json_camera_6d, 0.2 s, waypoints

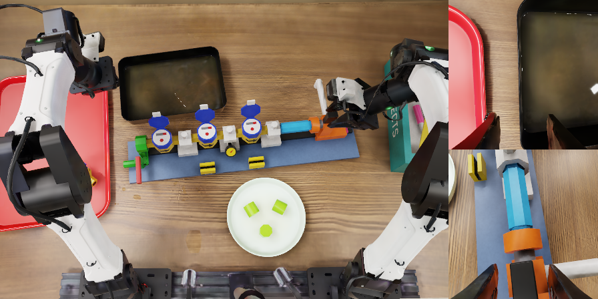R 246 -73 857, -65 27 71, 2 -93 37, 37. L -272 -158 889, 15 2 99, 97 -20 -14, 34. Camera 906, 0 -31 -95
{"right": {"position": [0.246, -0.073, 0.857], "rotation": [-0.763, -0.250, -0.597, 0.019, -0.931, 0.365], "gripper": 0.037}, "left": {"position": [-0.272, -0.158, 0.889], "rotation": [-0.200, -0.979, 0.048, 0.968, -0.204, -0.143], "gripper": 0.034}}

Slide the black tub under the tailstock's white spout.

{"right": {"position": [0.251, -0.077, 0.857], "rotation": [-0.770, -0.166, -0.616, -0.042, -0.950, 0.309], "gripper": 0.038}, "left": {"position": [-0.272, -0.158, 0.889], "rotation": [-0.200, -0.979, 0.048, 0.968, -0.204, -0.144], "gripper": 0.034}}
